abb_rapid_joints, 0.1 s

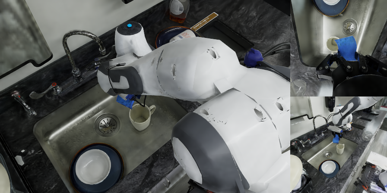R joints -3 21 -6 -116 6 138 68, 596 -83 50, 1 3 -100, 99 12 2, 57. Camera 173 177 855, 40 -31 -86, -62 -79 0
MoveAbsJ [-3.0,21.1,-5.8,-116.5,5.7,138.0,68.2], vmax, fine, tool0;
g_MoveTo 57.2;

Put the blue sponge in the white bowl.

MoveAbsJ [2.5,14.8,-3.4,-128.2,5.9,145.6,75.3], vmax, fine, tool0;
g_MoveTo 17.7;
